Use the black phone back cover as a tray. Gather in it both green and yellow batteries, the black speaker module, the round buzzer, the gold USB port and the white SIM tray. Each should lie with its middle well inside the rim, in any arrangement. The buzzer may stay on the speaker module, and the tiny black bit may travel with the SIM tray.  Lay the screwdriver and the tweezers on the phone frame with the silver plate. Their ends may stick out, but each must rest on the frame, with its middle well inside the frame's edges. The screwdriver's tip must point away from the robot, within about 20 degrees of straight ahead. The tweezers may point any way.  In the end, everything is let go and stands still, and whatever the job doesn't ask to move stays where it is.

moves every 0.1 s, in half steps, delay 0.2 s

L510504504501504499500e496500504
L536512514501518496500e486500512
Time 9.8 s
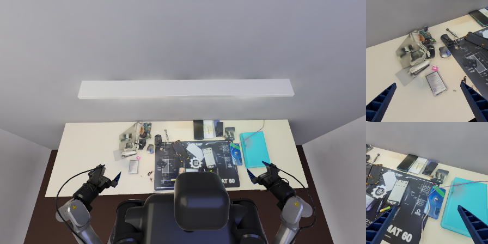C565 R608752299468558575592500539101e595725193 L404756296529561574593502462101e420729197

L569524525504536490500e470500527
L598532529505550486500e460500539
L616538521503558481500e453498549
L621540509505562480500e451494555
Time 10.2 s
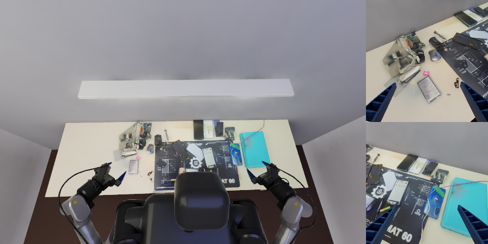C565 R608752299468558575592500539101e595725193 L416760300549556567581498442101e416729201

L614542492505562480500e451490558
L601542478502558483500e454488558
L580540467501550484500e459484555
L557536463501542487500e464482549
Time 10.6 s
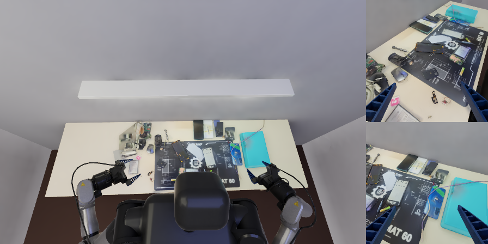C565 R608752299468558575592500539101e595725193 L442769298582544536543492410101e406727213

L538532461498532490500e471482541
L521524471498522493500e479486529
L509514481498512496500e487490518
L504506493e493496507
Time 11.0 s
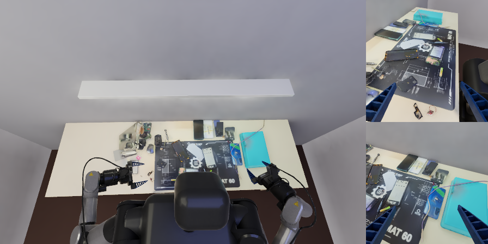C565 R608752299468558575592500539101e595725193 L449775292590538519524491403101e401725219

hold
hold
hold
hold
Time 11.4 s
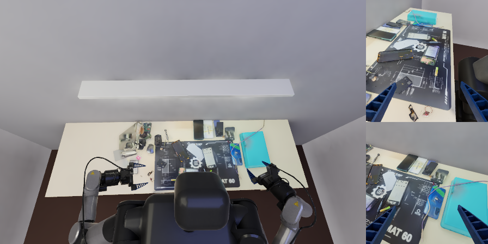C565 R608752299468558575592500539101e595725193 L450775291591538517522490403101e399724222

L504502501501504501500e499500504
L518508498507512504500e501504511
L539518492513522506500e503510521
L560526490520534510500e505514534
L577532486526546513500e507518546
L585536483533554514500e510520555
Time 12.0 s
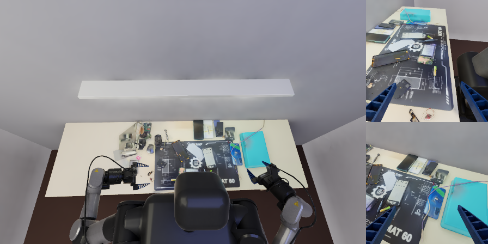C565 R608752299468558575592500539101e595725193 L456779289591542507507500400101e400725226

L589540478542564513500e513520563
L589540473547572513500e515516570
L584540473553578513500e517512577
L574540472559586512500e520508580
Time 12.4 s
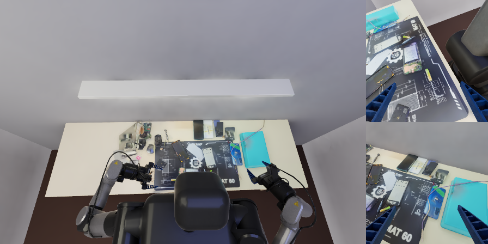C565 R608752299468558575592500539101e595725193 L476789284580556477455531416101e403729240

L565538475563590511500e524504584
L554536481564594509500e526496585
L542534486564596506500e527490584
L531530495563598505500e529484582
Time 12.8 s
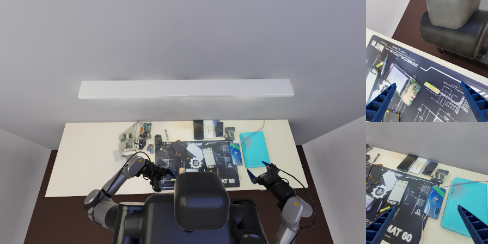C565 R608752299468558575592500539101e595725193 L487798279553576463415551483101e407729257

L521526500560598505500e530480578
L516522509558596504500e529474572
L511516512554592503500e529470566
L505510515548588506500e527468559
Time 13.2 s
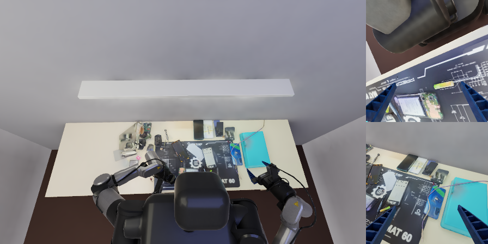C565 R608752299468558575592500539101e595725193 L490804280529591471426540554101e412725270

L501506517543580506500e527468554
L501504517536572505500e524470545
L499502516530562505500e519472536
L501498511524548503500e516476527
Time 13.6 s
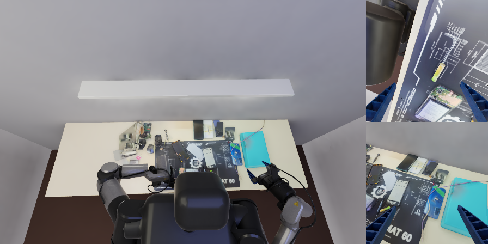C565 R608752299468558575592500539101e595725193 L490806284513599490472513595101e417719281

L500498508517534502500e511482521
L499498504509520502500e508490512
L500498503503508500500e503496505
hold
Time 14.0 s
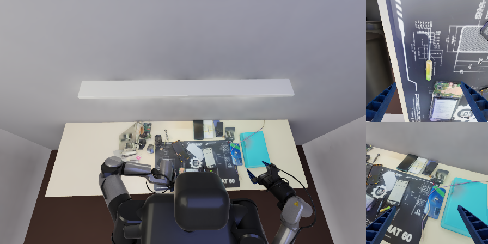C565 R608752299468558575592500539101e595725193 L490805286509600500498501600101e419715286

hold
hold
hold
L503508500501500501460
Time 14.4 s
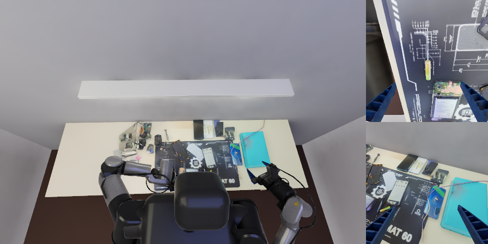C565 R608752299468558575592500539101e595725193 L490805286510600500498500600101e419715286

L503516500501500501460
L505520497499498501460
L505520497499498499460
L505512497499500499466e507496507
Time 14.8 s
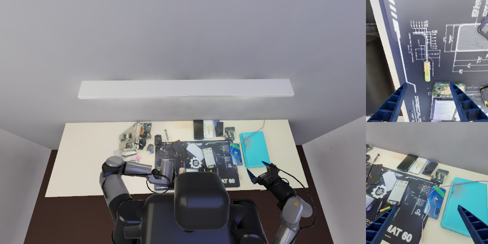C565 R608752299468558575592500539101e595725193 L490808286509600500498500600055e420716286

L503512497500500500483e510494509
L504512501500500500495
L503512500
L503512500
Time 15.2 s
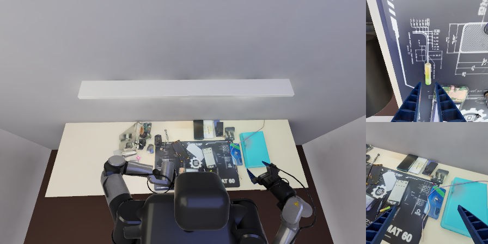C565 R608752299468558575592500539101e595725193 L491810286509600500497500600021e422716287

L503512497
L503512497
L503510497
L503510497
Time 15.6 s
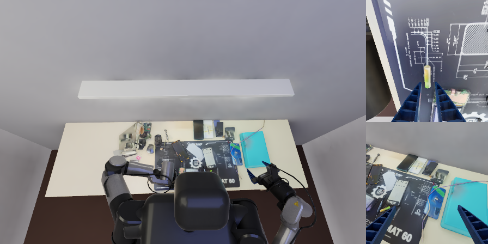C565 R608752299468558575592500539101e595725193 L491813286509600500497500600021e422717287

L501508499
L501508499
L501508499
L503508497
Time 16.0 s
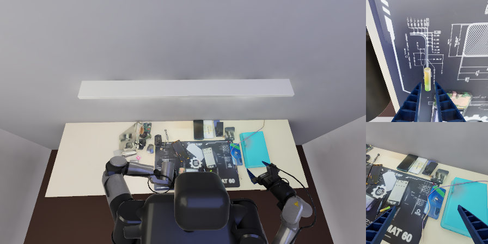C565 R608752299468558575592500539101e595725193 L491814286509600500497500600021e423718286

L503508497
L503508497
L503508497
L503506497
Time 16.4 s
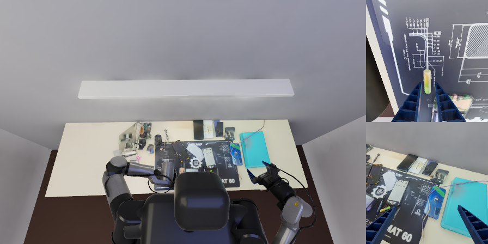C565 R608752299468558575592500539101e595725193 L491816286509600500497500600021e423719286

L501506499
L501508499
L501508499
L503506497
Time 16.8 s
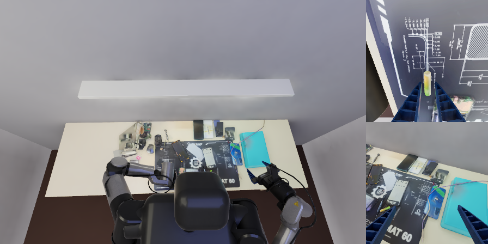C565 R608752299468558575592500539101e595725193 L491817286509600500497500600021e423719286

L503502497
L503502497
hold
hold
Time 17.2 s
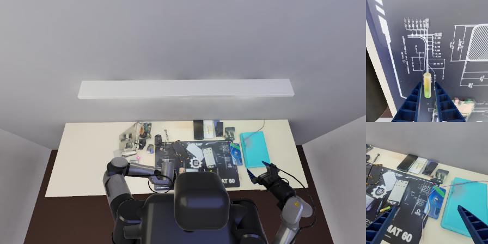C565 R608752299468558575592500539101e595725193 L491817286509600500497500600021e423719286

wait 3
L500500500500498500479
L500500500500498500479
L500500500500500500492
L500500500500500500492
L500498500500500500492
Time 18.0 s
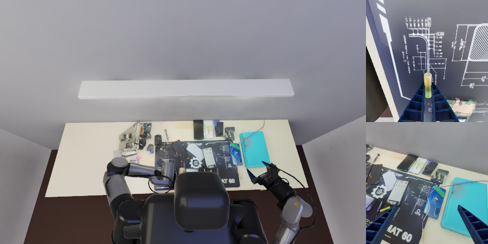C565 R608752299468558575592500539101e595725193 L491817286509600500497501600008e423719286

L500490500
L500484500
L499476504
L499470504
L499468504
L499470504
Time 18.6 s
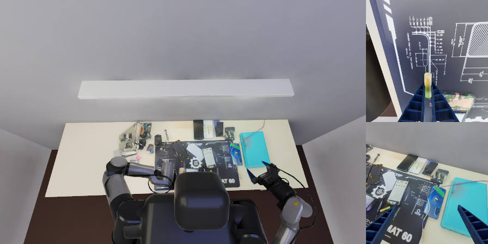C565 R608752299468558575592500539101e595725193 L491812285509600499497501600008e423718287

L499480504
L499492504
L499498501
hold
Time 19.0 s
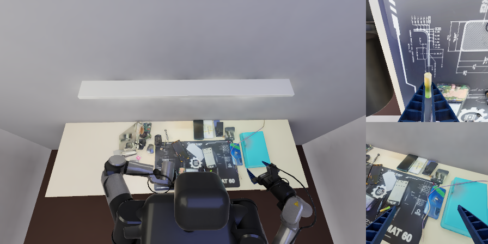C565 R608752299468558575592500539101e595725193 L491809286510600500497501600008e422716288

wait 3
L499500510501496501492e503498503
L502506528500486503492e512498508
L506514554500474506492e525498514
L513516579502462504492e535498521
L518514597502452504492e544494523
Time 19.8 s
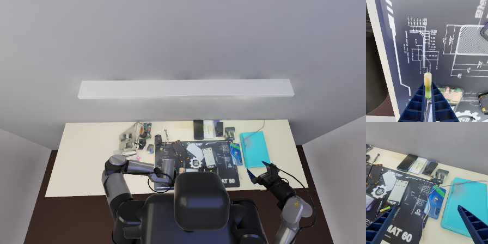C565 R608752299468558575592500539101e595725193 L491811291507600501486500599008e425715289

L519510608503446503492e551492527
L526504612504442501492e555490525
L524496611503440500492e557488524
L530490605503442497492e554486521
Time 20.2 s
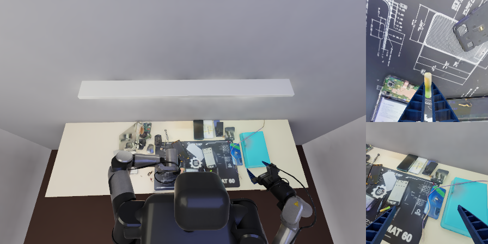C565 R608752299468558575592500539101e595725193 L495813315503600504444498583009e435714294

L526486593504446496492e549486517
L525484577504456493492e542488513
L519486557503468494492e532490510
L513490533500480497492e522494506
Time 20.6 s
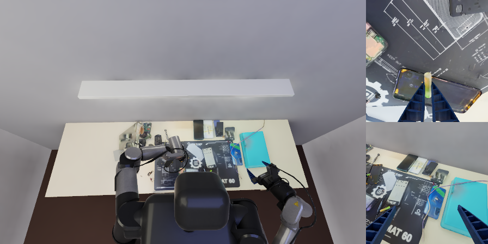C565 R608752299468558575592500539101e595725193 L499811332504600507419499559009e443712297

L509496514500492497492e510500501
L503500503
L501502499
hold
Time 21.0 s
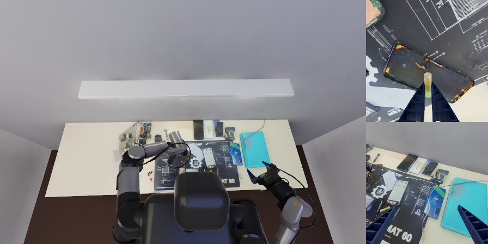C565 R608752299468558575592500539101e595725193 L501810336505600508414501552009e447711298

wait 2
L500512500
L500522500
L500518497
L500516497
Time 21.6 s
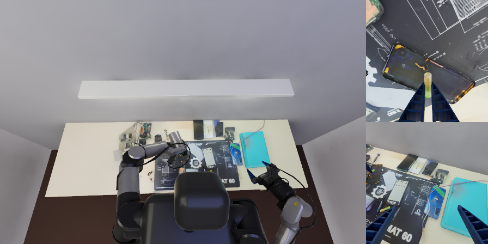C565 R608752299468558575592500539101e595725193 L501812336506600508414501552009e447712298

L501520499
L501518499
L501514499
L501510499
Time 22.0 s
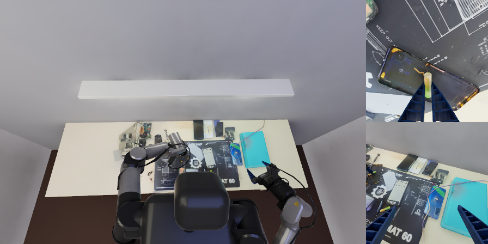C565 R608752299468558575592500539101e595725193 L501815336506600508414501552009e448713297

L501508496499500501514
L500504497500500503508
hold
hold
